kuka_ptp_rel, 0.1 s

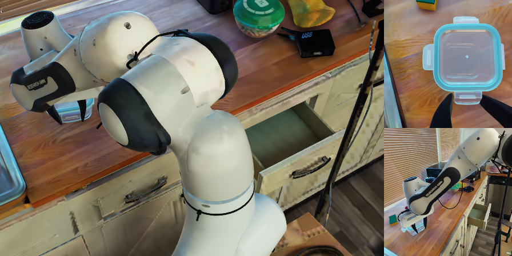R joints 15 11 0 -121 -4 134 78, 554 141 243, 0 0 -100, -27 -96 0, 49. Camera -287 216 1212, 55 -28 -79, -45 -89 0

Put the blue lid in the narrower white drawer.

PTP_REL {A1 0.06, A2 -1.95, A3 0.04, A4 0.91, A5 0.13, A6 -2.91, A7 -0.12}
GRIP(42.8)
